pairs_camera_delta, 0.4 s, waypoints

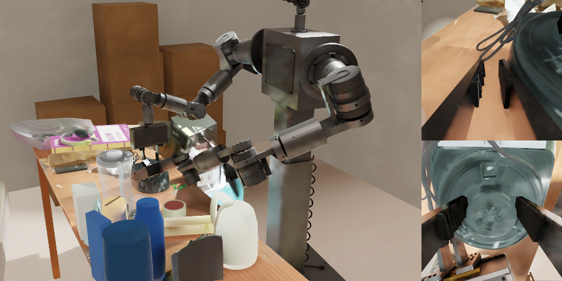R -268 93 2038, 1 93 36, 87 -19 47, 55. L -315 158 1976, -69 31 66, 63 -21 75, 16. Camera 911, 0 -94 -34

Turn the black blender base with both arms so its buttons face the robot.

R: grip=+23 | L: position x=+0 y=+0 z=+0 grip=+1
